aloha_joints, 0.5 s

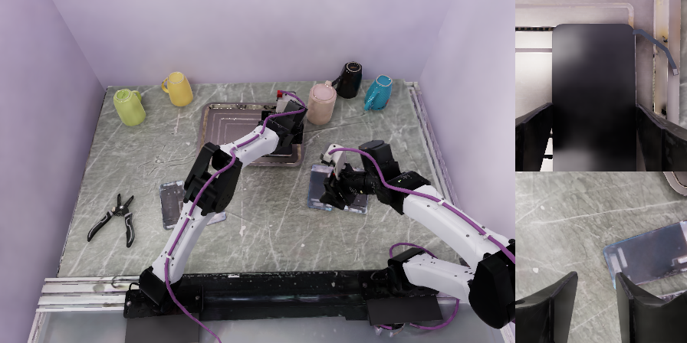R joints 22 61 37 -23 -30 -23, 226 -138 123, 37 68 -63, 85 -53 -7, 39. L joints -41 144 116 -21 -27 -24, 500 -48 26, 74 -5 -67, -10 -99 -3, 78. Camera -187 61 965, 51 -2 -86, -7 -100 -2
[-0.719, 2.517, 2.027, -0.367, -0.470, -0.422, 0.91, 0.379, 1.062, 0.643, -0.407, -0.519, -0.396, 0.45]

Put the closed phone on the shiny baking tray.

[-0.709, 2.502, 2.038, -0.319, -0.443, -0.407, 0.43, 0.379, 1.062, 0.643, -0.407, -0.519, -0.396, 0.47]
